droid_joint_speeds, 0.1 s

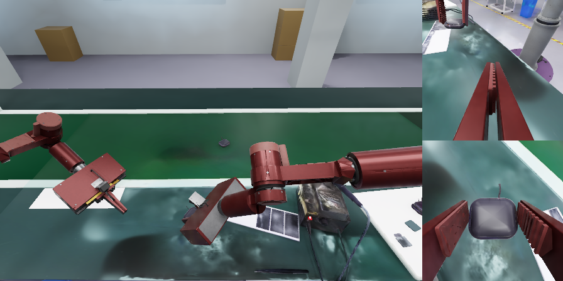R joints 33 82 -14 -94 67 44 42, 565 57 93, 36 52 -78, 83 -55 1, 49. L joints -17 52 -3 -61 -145 92 101, 573 259 101, -45 -75 -48, -86 52 0, 0. Base. Camera 255 0 612, 78 1 -63, 1 -100 0

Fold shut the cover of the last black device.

[0.16, -0.71, 0.10, -0.01, 0.43, 0.19, -0.62, 0.94, 0.00, 0.00, 0.00, 0.00, 0.00, 0.00, 0.00, 1.00, 0.000, 0.000, 0.00]
